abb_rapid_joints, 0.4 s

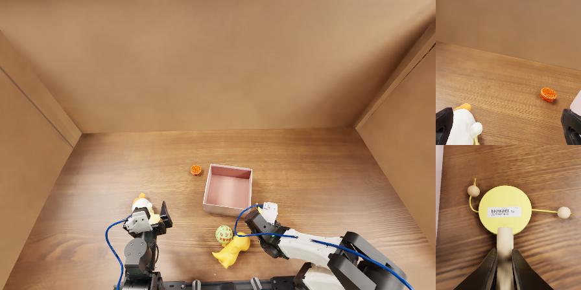R joints 41 79 19 -5 31 49, 235 -159 15, 61 -15 -78, -25 -97 -1, 14. L joints -1 0 4 -10 -8 -9, 237 266 184, 99 11 -12, 13 -98 14, 95. Camera -41 42 873, 62 -2 -78, -4 -100 0
T_ROB_R: MoveAbsJ [41.4,78.8,19.1,-5.0,31.4,48.7], vmax, fine, tool0;
T_ROB_R: g_MoveTo 14.3;
T_ROB_L: MoveAbsJ [-0.9,0.5,3.8,-9.7,-7.6,-9.3], vmax, fine, tool0;
T_ROB_L: g_MoveTo 95.2;

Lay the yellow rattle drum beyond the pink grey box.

T_ROB_R: MoveAbsJ [34.6,66.6,25.2,-19.0,27.1,39.4], vmax, fine, tool0;
T_ROB_R: g_MoveTo 10.2;
